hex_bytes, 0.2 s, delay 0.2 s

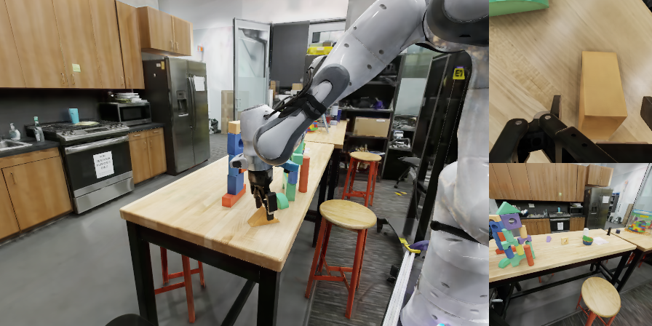R 75 388 687, 15 99 6, 36 0 -93, 80. Camera 422, 1 30 95, 100 -2 0

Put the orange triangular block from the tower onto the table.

82A7FB6368067F680700D
